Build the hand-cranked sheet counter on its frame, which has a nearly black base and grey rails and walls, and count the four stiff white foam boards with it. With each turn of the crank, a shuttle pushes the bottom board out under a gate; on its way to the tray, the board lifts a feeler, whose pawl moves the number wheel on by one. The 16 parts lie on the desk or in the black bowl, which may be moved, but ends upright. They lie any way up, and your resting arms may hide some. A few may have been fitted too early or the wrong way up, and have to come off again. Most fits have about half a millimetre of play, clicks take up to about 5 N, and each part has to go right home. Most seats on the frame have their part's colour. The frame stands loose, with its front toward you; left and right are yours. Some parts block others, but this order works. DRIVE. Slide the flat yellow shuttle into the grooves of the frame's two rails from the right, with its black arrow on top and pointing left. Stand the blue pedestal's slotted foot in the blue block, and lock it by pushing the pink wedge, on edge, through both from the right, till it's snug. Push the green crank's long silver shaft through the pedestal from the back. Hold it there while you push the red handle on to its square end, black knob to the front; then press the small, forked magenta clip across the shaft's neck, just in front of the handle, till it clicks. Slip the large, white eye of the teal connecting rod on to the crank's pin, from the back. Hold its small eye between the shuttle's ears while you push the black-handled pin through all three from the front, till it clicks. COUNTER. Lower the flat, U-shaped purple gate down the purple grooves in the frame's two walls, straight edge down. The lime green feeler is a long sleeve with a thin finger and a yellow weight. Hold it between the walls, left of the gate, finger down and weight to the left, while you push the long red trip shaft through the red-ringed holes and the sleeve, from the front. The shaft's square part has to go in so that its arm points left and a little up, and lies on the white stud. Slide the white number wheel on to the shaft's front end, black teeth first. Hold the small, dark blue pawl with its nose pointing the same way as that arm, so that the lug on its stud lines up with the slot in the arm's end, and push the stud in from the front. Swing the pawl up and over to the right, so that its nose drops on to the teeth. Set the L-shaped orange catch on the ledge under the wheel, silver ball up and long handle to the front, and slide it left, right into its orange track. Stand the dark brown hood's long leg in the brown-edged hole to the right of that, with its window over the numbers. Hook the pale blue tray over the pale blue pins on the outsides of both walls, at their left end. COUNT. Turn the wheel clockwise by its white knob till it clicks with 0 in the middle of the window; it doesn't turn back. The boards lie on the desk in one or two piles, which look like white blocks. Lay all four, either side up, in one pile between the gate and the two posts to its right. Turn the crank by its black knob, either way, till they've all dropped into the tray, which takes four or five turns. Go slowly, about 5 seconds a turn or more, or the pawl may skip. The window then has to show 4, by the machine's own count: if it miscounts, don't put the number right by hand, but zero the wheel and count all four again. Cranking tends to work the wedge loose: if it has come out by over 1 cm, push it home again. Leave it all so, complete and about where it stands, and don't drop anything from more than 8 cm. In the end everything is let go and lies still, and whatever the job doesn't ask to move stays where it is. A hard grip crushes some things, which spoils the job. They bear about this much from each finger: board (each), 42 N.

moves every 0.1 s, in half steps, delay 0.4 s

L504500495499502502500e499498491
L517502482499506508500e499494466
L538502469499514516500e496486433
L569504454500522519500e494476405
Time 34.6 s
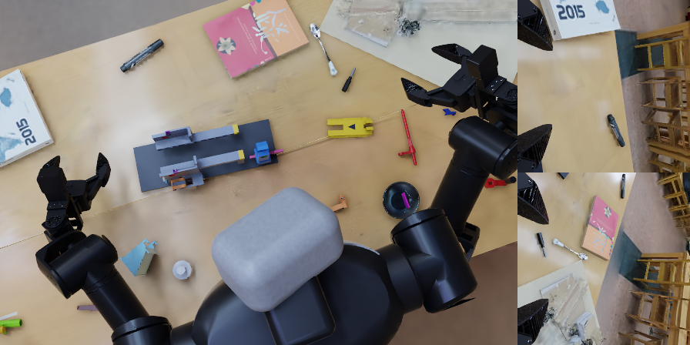C581 R580794358444558559572498569093e583789252 L391829317494557582600500507093e447790198

L599500445500528519500e492462387
L630500437501532515500e490448380
L656490435504536508500e488436382
L668488429504536499500e484426391
L665476432506532494500e484424406
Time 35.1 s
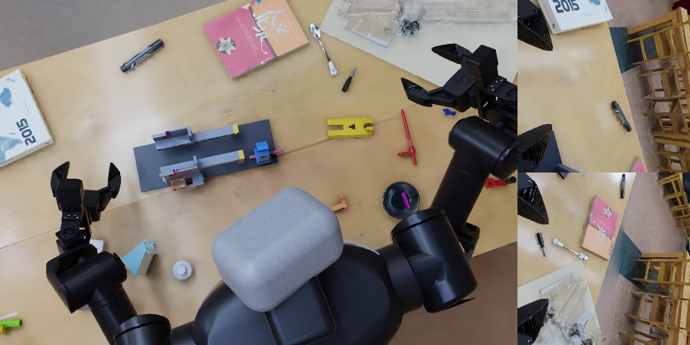C581 R580794358444558559572498569093e583789252 L400828311497555583599512496093e446787185

L649474435503526491500e485428425
L618474445504518489500e487442445
L574482464503510491500e492462468
L531496483499506496500e496484488
L510498497
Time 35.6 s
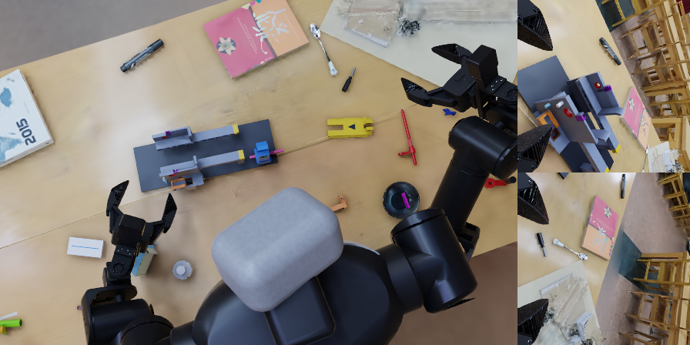C581 R580794358444558559572498569093e583789252 L438823295518550584594517470093e443771159

hold
hold
hold
L510510508501498498500e502508507
L538536526501496490500e505528523
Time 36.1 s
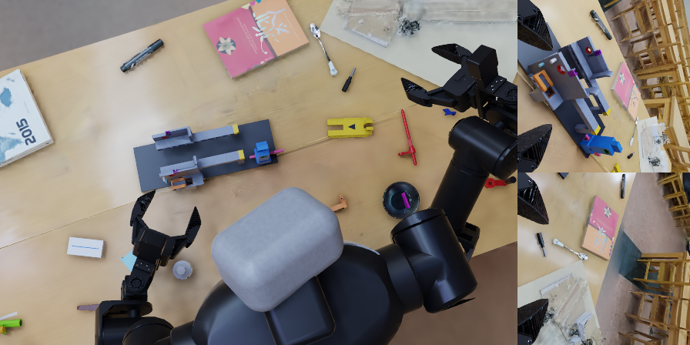C581 R580794358444558559572498569093e583789252 L450820289527548584592513463093e442765153

L576564543504496482500e506548544
L605574551503496480500e508556556
L611570540500500481500e508550556
L584544527500502487500e505534540
L538520511e502514518
L511500506
hold
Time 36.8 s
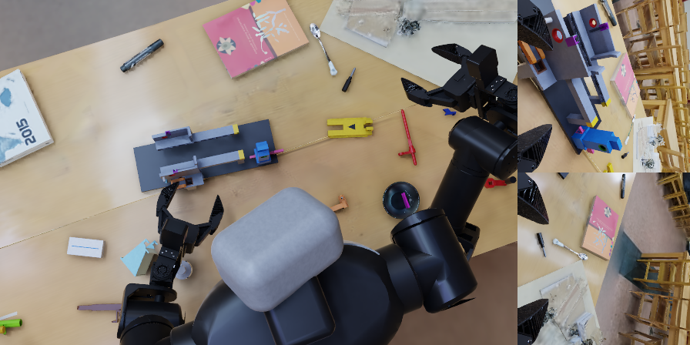C581 R580794358444558559572498569093e583789252 L465833298528544585594503467093e442772160

hold
hold
L504506508502500501460
L506514513502500501460
L508520513500500500460
L508518513500500500460
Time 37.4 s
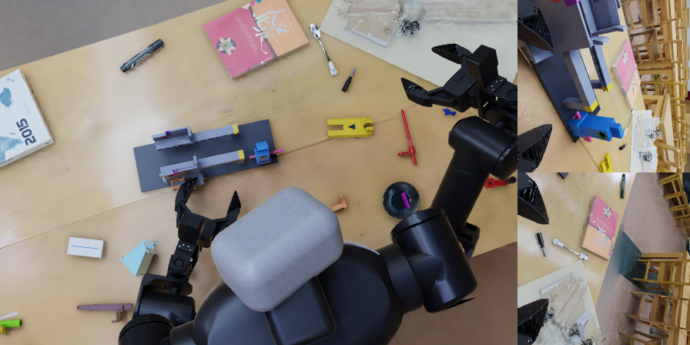C581 R580794358444558559572498569093e583789252 L473837300530543585594500466093e443776165

L510518514500500500460
L509522511498500499460
L509526510498500499473
L508530509497502501487
L508530507
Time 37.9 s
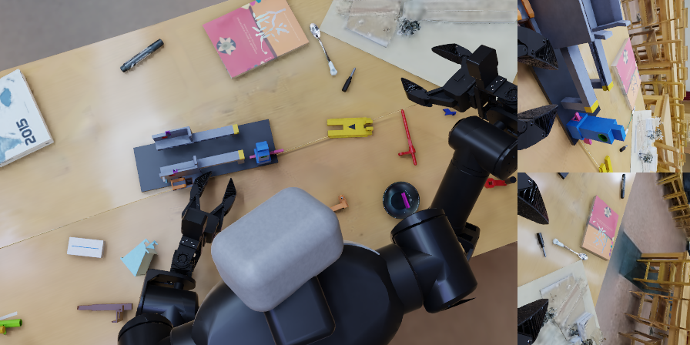C581 R580794358444558559572498569093e583789252 L474839303530542586594500466040e444779168

L508518513
L508510509
L503504503
L500504500
L500508500
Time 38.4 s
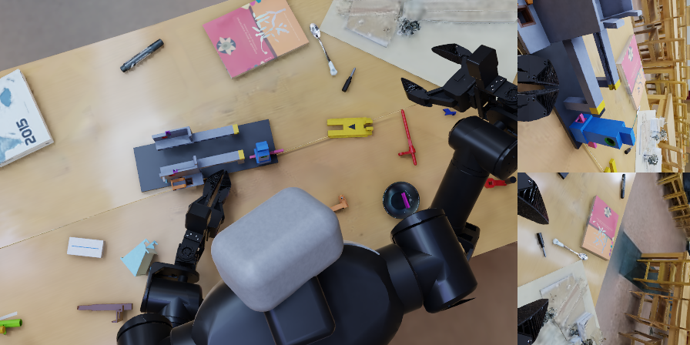C581 R580794358444558559572498569093e583789252 L476845306531543585594500466002e445781172

L500510500
L503510499e487500506
L503510499e485500506
L501510496
L499510497
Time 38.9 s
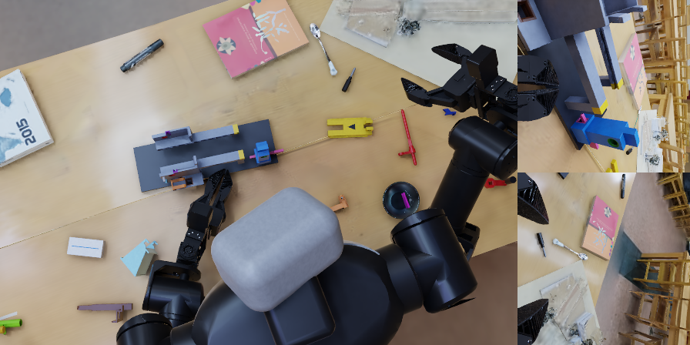C581 R580794358444558559572498569093e583789252 L477847307531543585594500466002e446782174

L499512497
L498516493496500501500
L499520489
L499518489
L499518489
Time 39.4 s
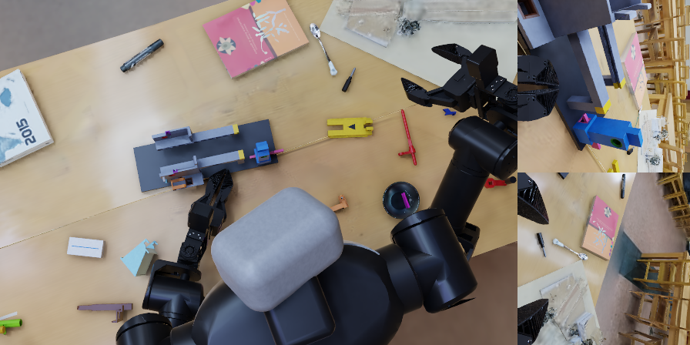C581 R580794358444558559572498569093e583789252 L477848307531542585594500466002e444782175

L499518489
L499518489
L499518489
L499518489
L499518489
L499518489
L499518489
L499518489
L499518489
L499518489
L499518489
R489506501501496498500e502500501 L499518489
R460520505499484496500e506498502 L499518489
R422542505499468491500e514496503 L499518489
R389562498498456487500e520494503 L499518489
R363582480496446488500e522494503 L499518489
R345598458495438490500e525492502 L499518489
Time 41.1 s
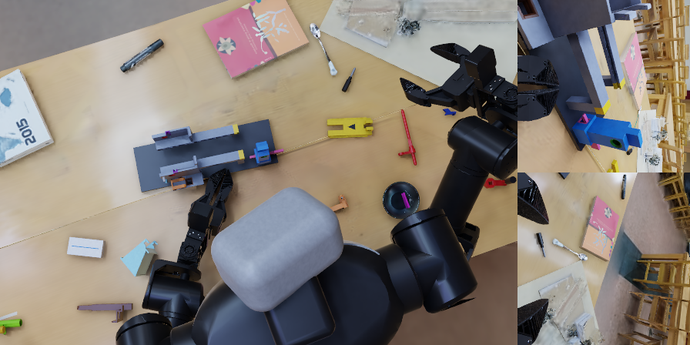C581 R578795359443559558570497571093e583789252 L477848307531541586594500466002e444783175

R342612431495436490500e525492500 L499518489
R348616401492438493500e526490498 L499518489
R364614377489440496500e525490496 L499518489
R390604369490446499500e523492495 L499518489
R416588374489458502500e519492494 L499518489
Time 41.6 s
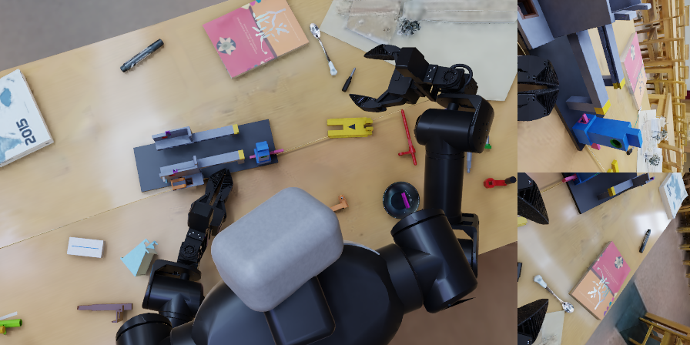C581 R546813354430565528531492595093e588787252 L477848307531541586594500466002e444783175

R445566395490470503500e516494495 L499518489
R472540433494482500500e510496497 L499518489
R490518473496492499500e504498501 L499518489
R498504495 L499518489
L499518489
